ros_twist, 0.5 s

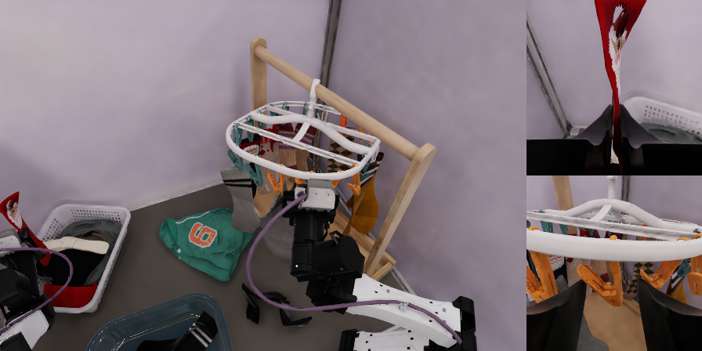R 269 -273 463, 86 -46 20, -47 -88 1, 50. L 571 399 256, 97 5 25, 6 -100 -6, 5. Camera -121 -16 1013, 62 -24 -74, -38 -93 -1

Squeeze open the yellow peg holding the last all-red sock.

right_twist: {linear: {x: 0.000, y: 0.000, z: 0.000}, angular: {x: 0.00, y: 0.00, z: 0.00}}
right_gripper: {position: 0.050}
left_twist: {linear: {x: 0.002, y: -0.001, z: -0.006}, angular: {x: 0.02, y: 0.02, z: 0.01}}
left_gripper: {position: 0.000}
